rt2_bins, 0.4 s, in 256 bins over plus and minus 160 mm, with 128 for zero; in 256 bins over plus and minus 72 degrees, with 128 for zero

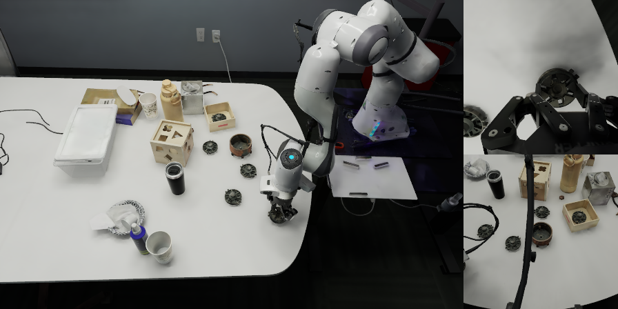R 375 353 37, 0 0 -100, -65 76 0, 59. Camera 533 977 1140, 3 -64 -77, -100 -4 0

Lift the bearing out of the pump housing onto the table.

0 128 128 128 128 128 128 33
